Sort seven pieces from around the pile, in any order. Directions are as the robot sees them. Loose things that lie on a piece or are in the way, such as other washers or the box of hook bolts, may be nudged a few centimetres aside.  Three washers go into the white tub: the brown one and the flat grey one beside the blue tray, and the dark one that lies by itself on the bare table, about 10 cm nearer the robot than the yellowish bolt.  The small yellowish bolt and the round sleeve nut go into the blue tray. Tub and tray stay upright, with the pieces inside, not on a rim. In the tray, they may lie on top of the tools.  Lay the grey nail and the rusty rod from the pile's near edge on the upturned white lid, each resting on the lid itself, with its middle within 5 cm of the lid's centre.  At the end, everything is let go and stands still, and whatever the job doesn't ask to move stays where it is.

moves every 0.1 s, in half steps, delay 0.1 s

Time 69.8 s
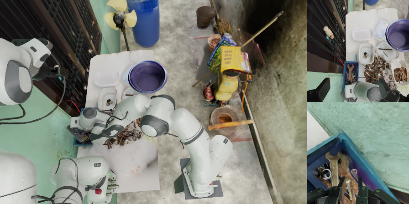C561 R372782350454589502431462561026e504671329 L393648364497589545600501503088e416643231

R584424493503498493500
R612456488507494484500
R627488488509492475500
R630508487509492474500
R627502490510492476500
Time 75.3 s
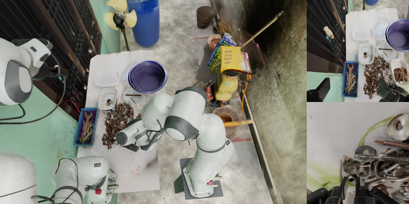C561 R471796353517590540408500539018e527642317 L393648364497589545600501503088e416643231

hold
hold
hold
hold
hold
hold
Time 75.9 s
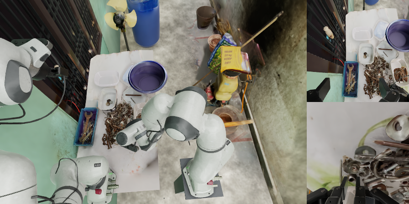C561 R471796353517590540408500539018e527641317 L393648364497589545600501503088e416643231

hold
R501486498
R498472495
R494448484497500501490
R491438472
R492432474477500507490
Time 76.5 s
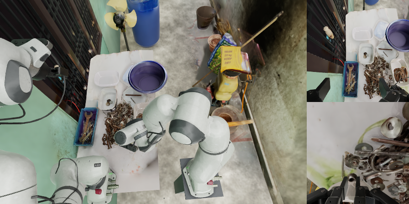C561 R470789351517590539408500539018e531638313 L393648364497589545600501503088e416643231

R493436482460500515490
R473448506462510522490
R454464506473522521490
R420482504483534519490
R408486525487540519490
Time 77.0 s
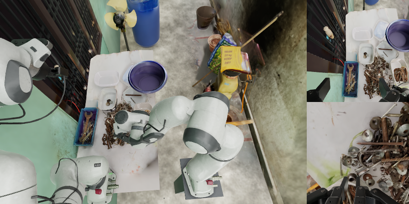C561 R461775349504599515414496551018e540633305 L393648364497589545600501503088e416643231

R403494532490542517490
R403494527490544517490
R405490528492544518490
R404490525492544518490
R403494527492544518490
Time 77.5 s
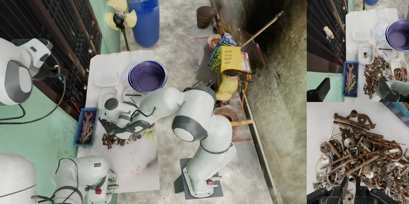C561 R437771356490599507443489582018e532639316 L393648364497589545600501503088e416643231

R401496526492542518490
R388496525492532518490
R378498525491524516490
R369502525489522515490
R368504527489522515490
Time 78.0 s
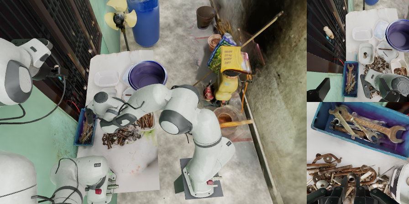C561 R408770362475597503474490596018e521650325 L393648364497589545600501503088e416643231

R382512525492522514490
R395520519493520512490
R427542512495510507490
R450556509
R471564507
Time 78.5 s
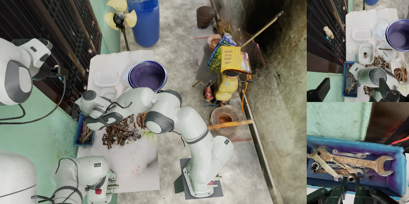C561 R382776366466594500489496599018e507667331 L393648364497589545600501503088e416643231

R472560505
R479548504
R485534504
R492514503
R497506503
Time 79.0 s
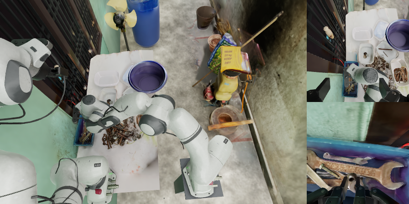C561 R377788367466594500489496599018e501678332 L393648364497589545600501503088e416643231

R498502504503500499514
R501502503503500499513
R499502502503500499513
R499504502501502498505
R501504503
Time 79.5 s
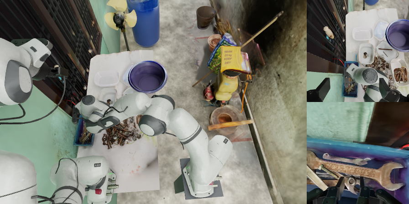C561 R377787367466594501489495599031e501678332 L393648364497589545600501503088e416643231

hold
hold
hold
hold
hold
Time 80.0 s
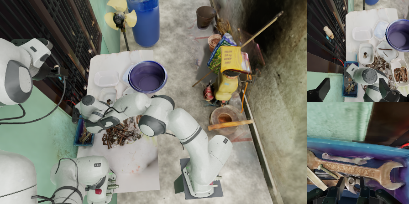C561 R377788367466594501490495599031e502677332 L393648364497589545600501503088e416643231

hold
R510470498
R521440498
R550404496500500500539
R573392493498498499539
R601408488498498499537
R617428484498498499528
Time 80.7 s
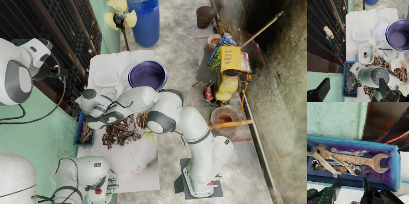C561 R387768367466594502490494599047e511662330 L393648364497589545600501503088e416643231

R600454485499500502519
R576462487499500502510
R534482491
R513496495
R500504496
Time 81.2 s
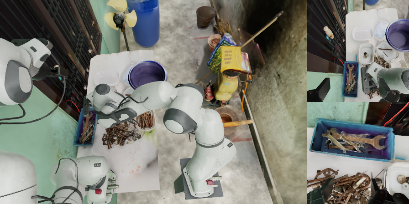C561 R406757365466594502490494599070e526645324 L393648364497589545600501503088e416643231

hold
hold
hold
hold
hold
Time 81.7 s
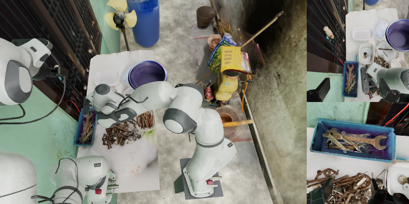C561 R406758365466594502490494599070e526646324 L393648364497589545600501503088e416643231

hold
hold
hold
hold
hold
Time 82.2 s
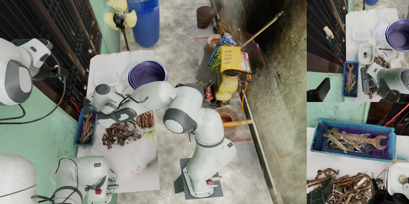C561 R406758365466594502489495599070e526646324 L393648364497589545600501503088e416643231

hold
hold
hold
hold
hold
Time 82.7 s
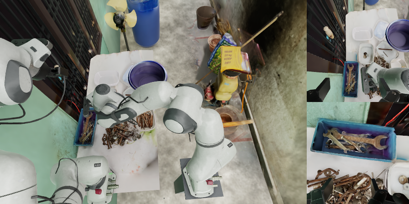C561 R406758365466594502489495599070e526646324 L393648364497589545600501503088e416643231

hold
hold
hold
hold
hold
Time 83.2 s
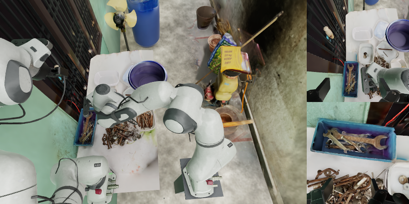C561 R406758365466594502489495599070e526646324 L393648364497589545600501503088e416643231

done
